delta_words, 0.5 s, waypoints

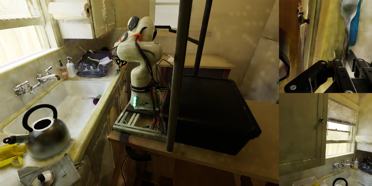R -219 567 1538, -28 95 12, -96 -27 -9, 16. Camera 600, 0 51 86, 100 0 0

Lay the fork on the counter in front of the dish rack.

R left 2 up 2 near 1 tipaway 0 close 15
